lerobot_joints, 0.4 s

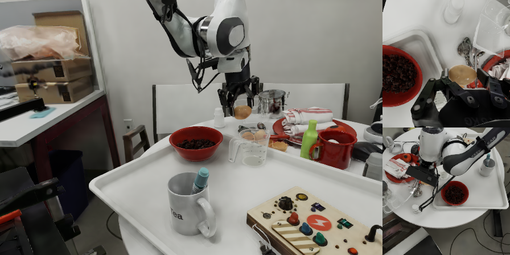R joints 8 66 3 -68 -6 146 121, 790 148 108, 22 5 -97, 93 -30 19, 63. Camera 159 -364 396, 58 72 -39, 76 -65 -6
{"j1.pos": 8.0, "j2.pos": 65.7, "j3.pos": 3.3, "j4.pos": -67.6, "j5.pos": -5.6, "j6.pos": 145.7, "j7.pos": 120.7, "grip.pos": 75}

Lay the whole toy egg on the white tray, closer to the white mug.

{"j1.pos": 2.9, "j2.pos": 51.9, "j3.pos": 8.4, "j4.pos": -93.1, "j5.pos": -7.6, "j6.pos": 155.5, "j7.pos": 105.9, "grip.pos": 28}
